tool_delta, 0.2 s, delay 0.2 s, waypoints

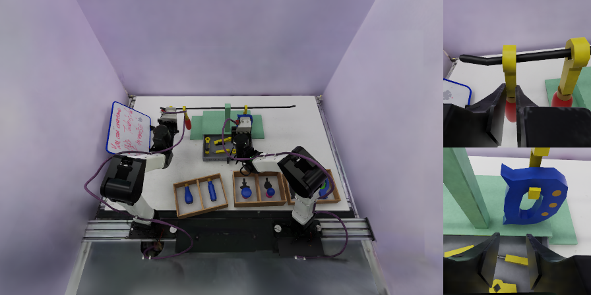R 80 836 595, -1 21 98, 100 -1 1, 34. L -245 767 637, -1 -2 100, 99 16 1, 12. Camera 950, -1 86 52, 100 1 0

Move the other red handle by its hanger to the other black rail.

R508495536501500500501 L500508499500501481494
